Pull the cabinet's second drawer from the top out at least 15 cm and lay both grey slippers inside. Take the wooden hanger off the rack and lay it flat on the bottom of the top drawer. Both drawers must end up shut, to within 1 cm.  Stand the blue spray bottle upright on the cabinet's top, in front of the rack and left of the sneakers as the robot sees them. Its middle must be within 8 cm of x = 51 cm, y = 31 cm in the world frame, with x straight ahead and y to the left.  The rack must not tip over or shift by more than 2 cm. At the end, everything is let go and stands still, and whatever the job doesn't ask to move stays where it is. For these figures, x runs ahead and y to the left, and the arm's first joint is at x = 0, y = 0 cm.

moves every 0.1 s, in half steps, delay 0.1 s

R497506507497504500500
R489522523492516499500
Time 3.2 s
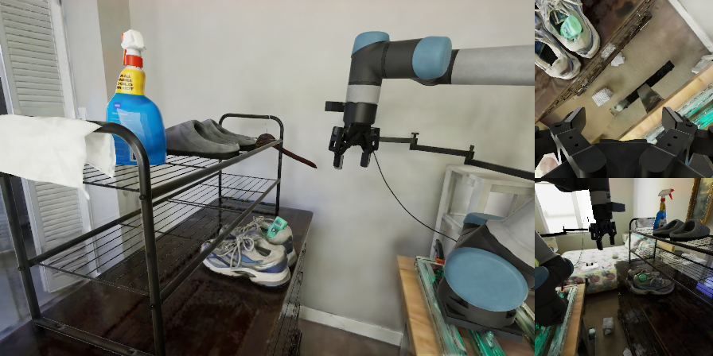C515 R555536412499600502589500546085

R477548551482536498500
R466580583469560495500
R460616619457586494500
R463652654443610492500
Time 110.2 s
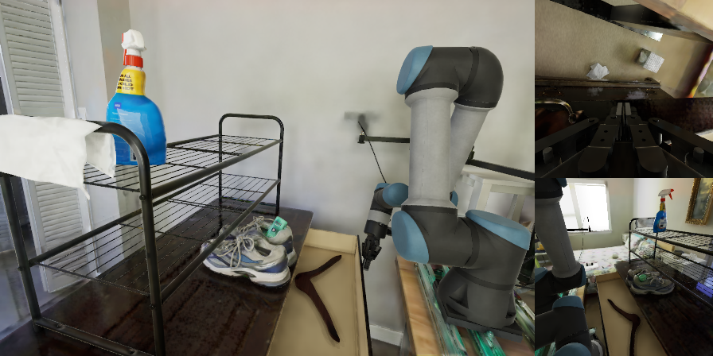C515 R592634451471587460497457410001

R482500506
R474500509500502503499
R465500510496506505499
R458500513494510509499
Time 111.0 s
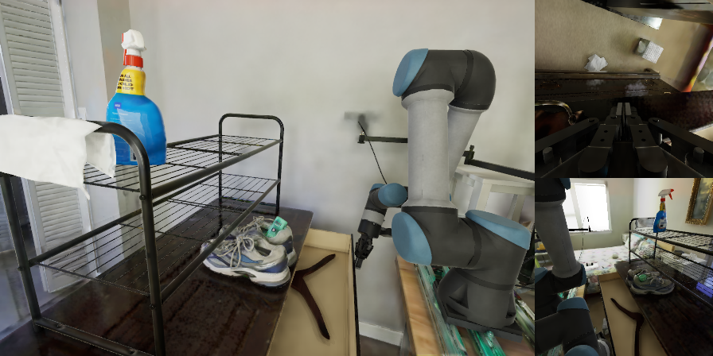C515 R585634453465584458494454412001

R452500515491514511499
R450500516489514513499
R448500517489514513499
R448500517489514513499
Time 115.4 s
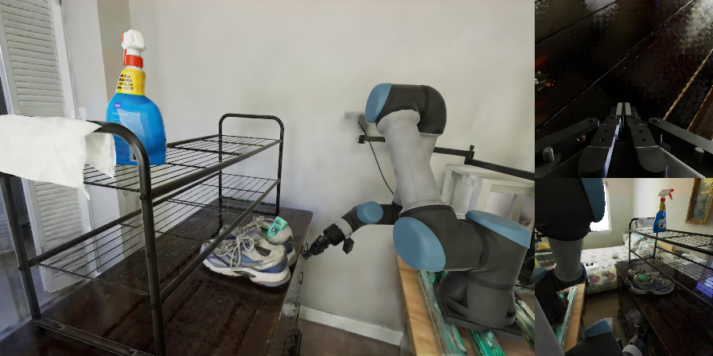C515 R541635466420548464481423438001

R490500503
R490500503
R490500503
R490500503
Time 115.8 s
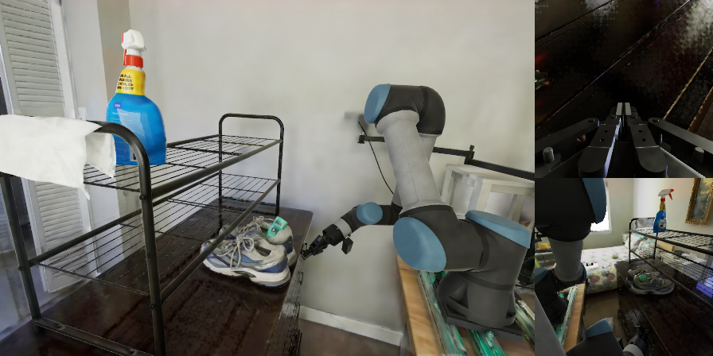C515 R540635467420548465481423439001

R492500503
R494498502
R496498501
hold
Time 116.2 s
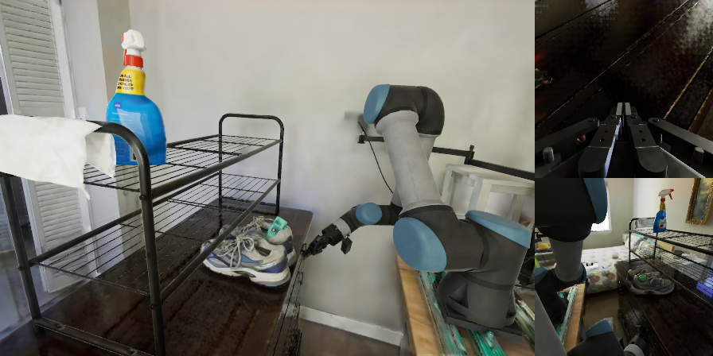C515 R539634467420548465482423439001

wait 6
R532464490
R562428480
R575384471507500503514
R580352465511500505500
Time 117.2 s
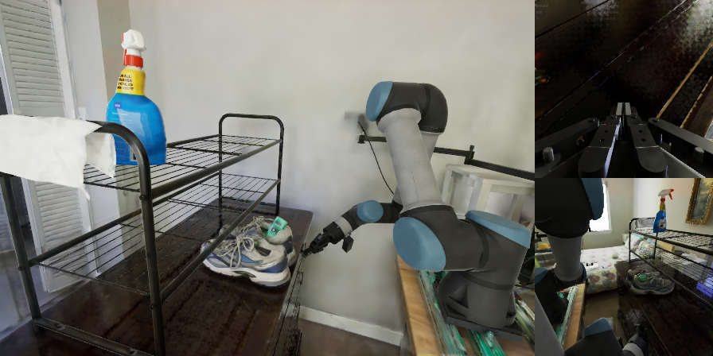C515 R543629466419548465482423438001

R560376470511500505508
R543364467513498505508
R529354465517498507500
R509338454520498508500
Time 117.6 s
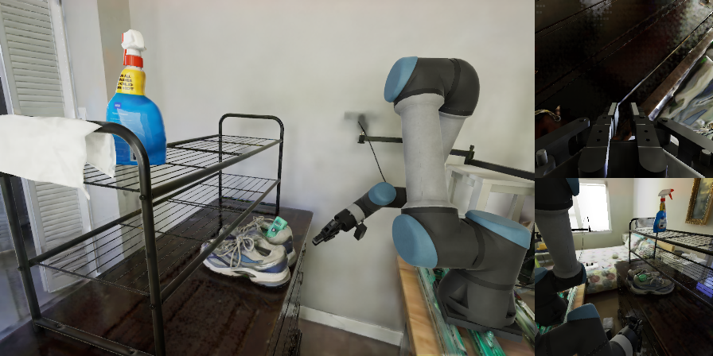C515 R550613462418547467484426434013

R492326444523498508504
R488364452519498506511
R465372441519498506511
R445376433517498507511
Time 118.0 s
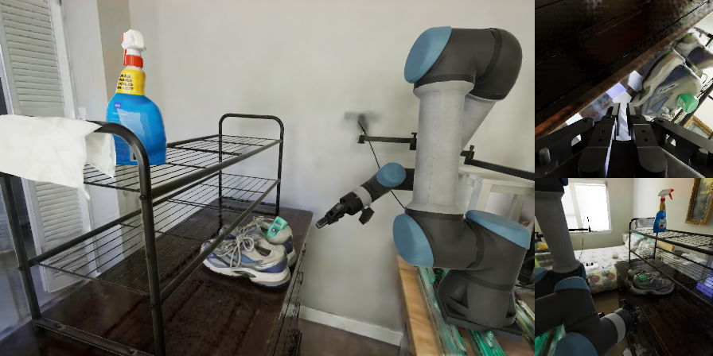C515 R549594457417548470487432428012

R424372421519498509514
R407366411521498509508
R424398429516498508511
R418396423517498507511
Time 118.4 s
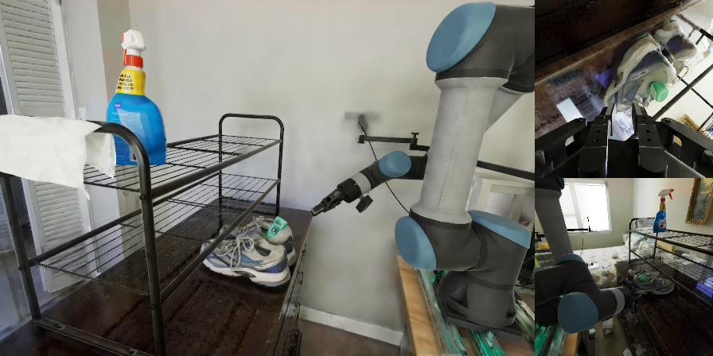C515 R539579448416547473490438422023

R414394421517498507509
R406384413520498508511
R397374407521498509509
R419400425517498507512
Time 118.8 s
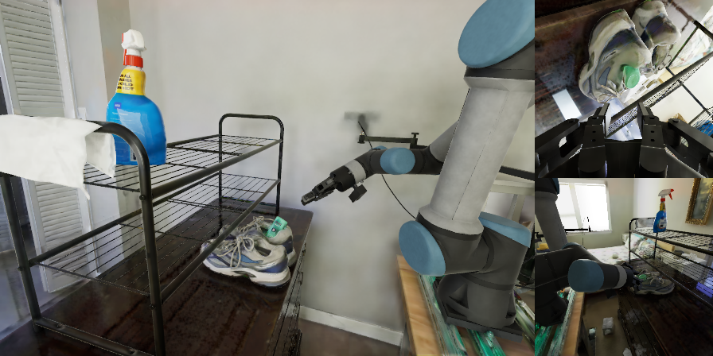C515 R529566439415546476492444418031

R418396423519498509511
R414394421519498509509
R405384415523498511511
R398374408525498511508
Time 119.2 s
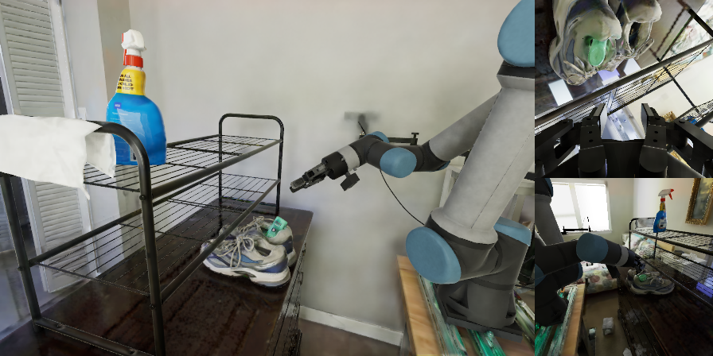C515 R518553430413545479495450414043

R419398428521500509510
R418394426521500509510
R412392425523500511508
R403382419525498511510
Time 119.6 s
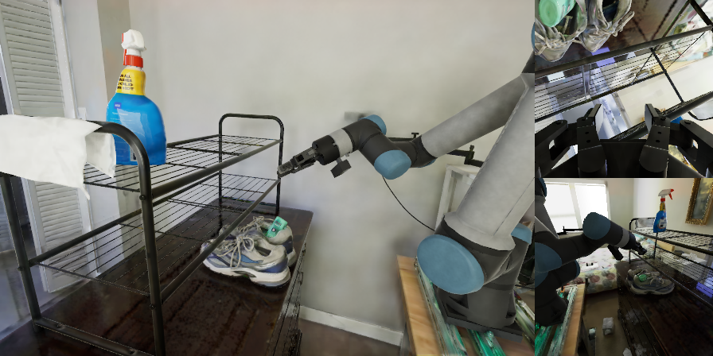C515 R507540420412543483497458409050

R394372413529498513508
R418400433523500511510
R414396434524500510510
R408394433525500511508
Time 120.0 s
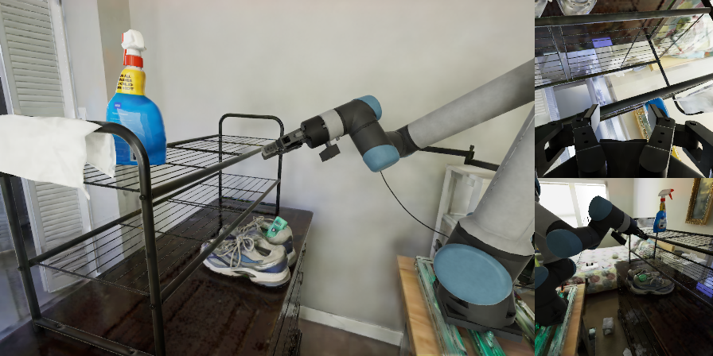C515 R496526411410541486500468405058

R392384432528498512509
R380376431529498513507
R404402448523500511507
R397402453521500509507
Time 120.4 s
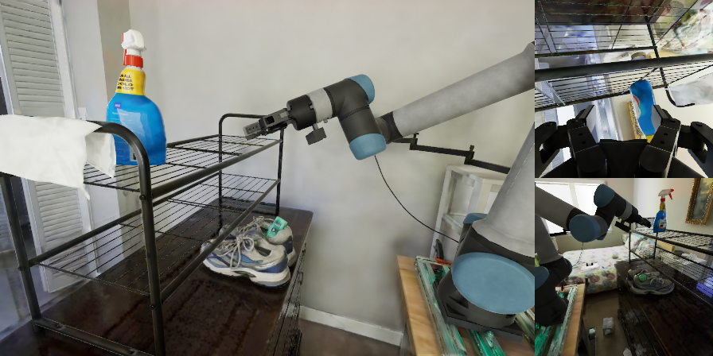C515 R483512403408538490503479402064

R388400457521500509506
R372394461524500510506
R357388465525498511505
R385414474520500508505
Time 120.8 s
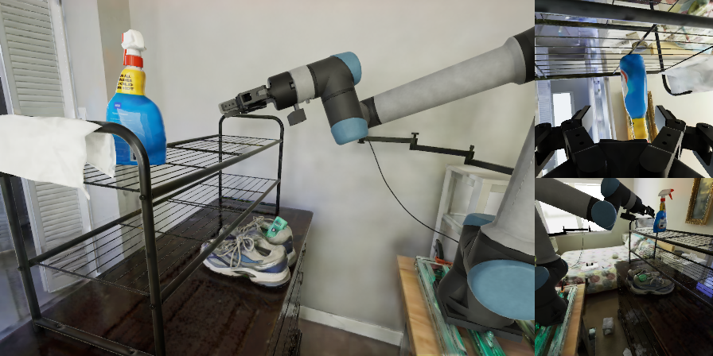C515 R469500397406535492504489401070

R379414478520500508505
R371414481520500508500
R399432489516500506500
R427452493511500505500
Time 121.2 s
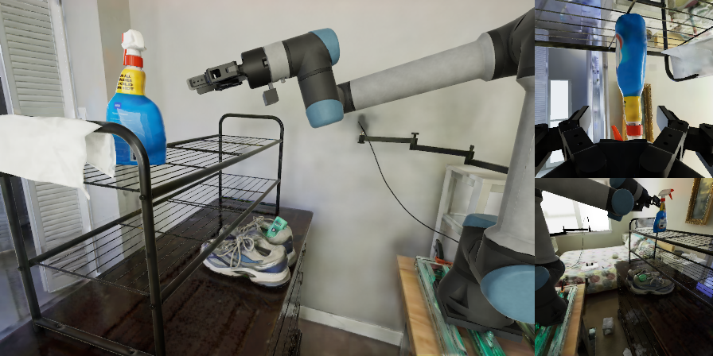C515 R455489394405532494505497400074

R457474499507500503500
R478490501
R488498504
R493500505
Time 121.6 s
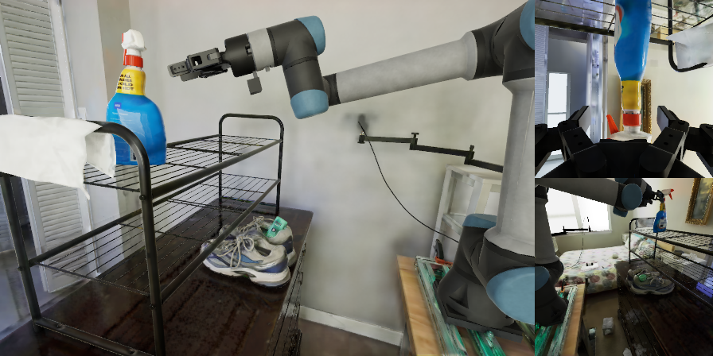C515 R450486393405530495505500400074

R496502505
R501502504
R502502503
hold
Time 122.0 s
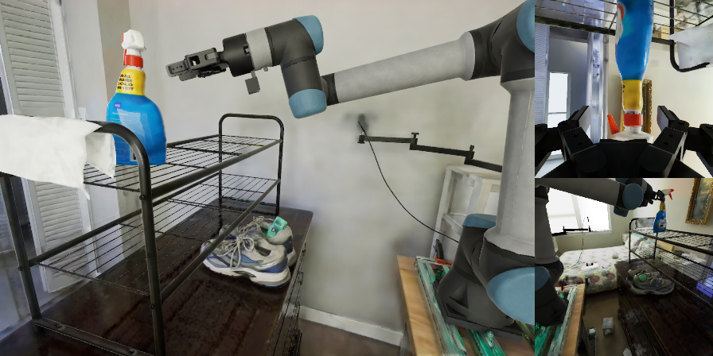C515 R449486394405531495505500400074

hold
R476508497
R419522486
R363542473500498500500
R350548465
R376540468
R417528476
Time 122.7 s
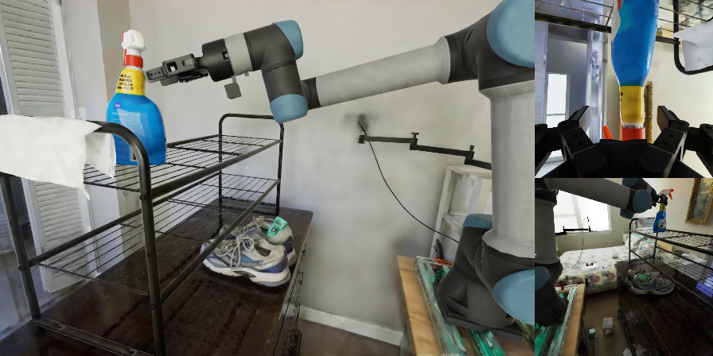C515 R434491392405531495505500400074

R454516484
R476508490
R488502494
R495500496
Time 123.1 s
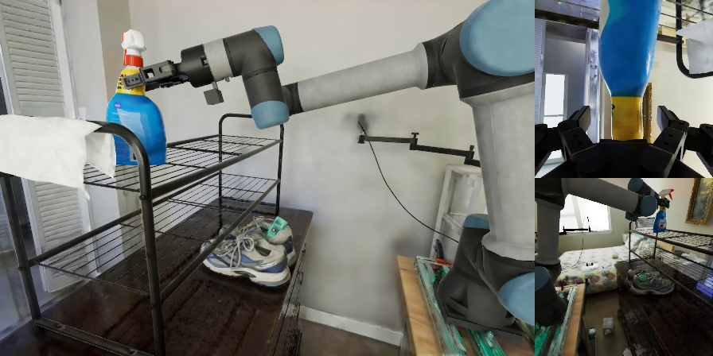C515 R429493390405531495506500400074

hold
hold
R504498499
R504498499
R504498499500500500460
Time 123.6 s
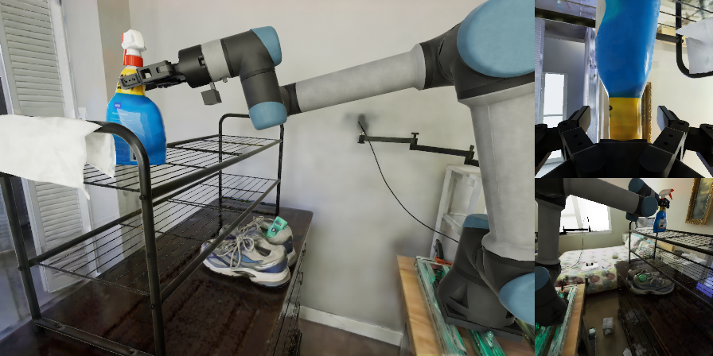C515 R428493390405531494506500400074

R503498500500500500460
R503498500500500500460
hold
R501500502500500500460
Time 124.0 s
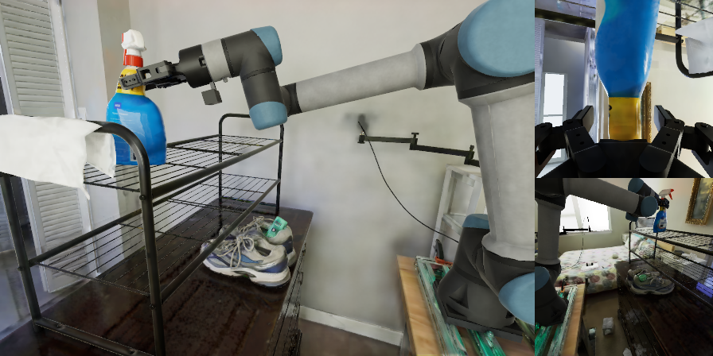C515 R428493389405531494506500400054

R501500502500500500460
R501500502500500500460
R501500502500500500465
R500500503500500500468
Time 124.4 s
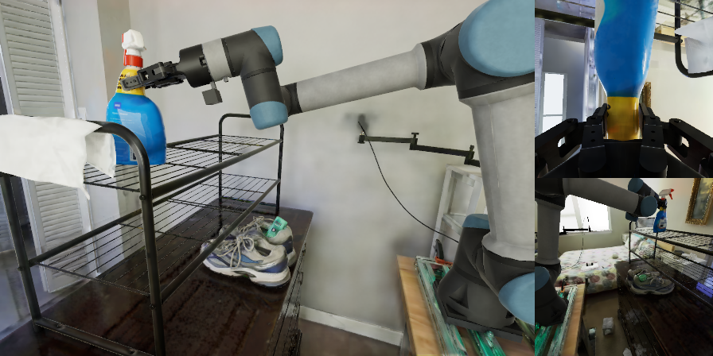C515 R429493389405531494506500400030

R500500503500500500470
R500500503500500500470
R500500503500500500470
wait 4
R502482499
R503462498
R526438491
R546412485
